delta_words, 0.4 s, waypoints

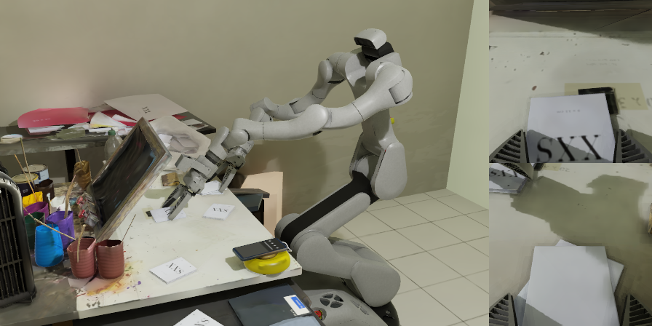R -123 793 1912, -57 74 -36, -53 0 85, 108. L -276 795 1671, -63 74 -24, -35 0 93, 86. Base. Camera 812, 0 34 94, 100 0 0

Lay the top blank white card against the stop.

R left 1 up 2 away 1 tipaway 0 close 1 L right 0 close 4 B500500500
